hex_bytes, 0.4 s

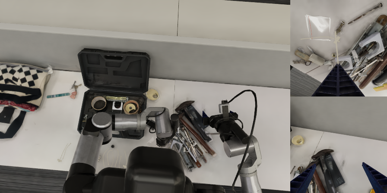R 351 1152 350, -16 62 77, 98 3 18, 103. L 130 1281 217, 14 98 -11, 63 0 78, 1. Camera 1355, 1 94 35, 100 -1 0

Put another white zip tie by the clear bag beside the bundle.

800800800800800800000A375CE557862801A28FFF
